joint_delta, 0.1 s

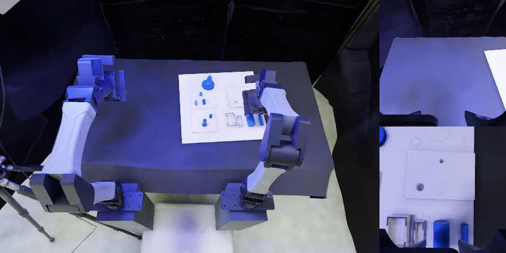R joints -9 97 67 -36 -4 -14, 349 -304 63, 41 1 -91, 9 -100 3, 53. L joints 0 73 72 -41 0 1, 340 247 227, 74 0 -67, -2 -100 -2, 73. Camera -162 -27 917, 47 0 -88, -1 -100 0

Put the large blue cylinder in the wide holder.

R500527499505499500500
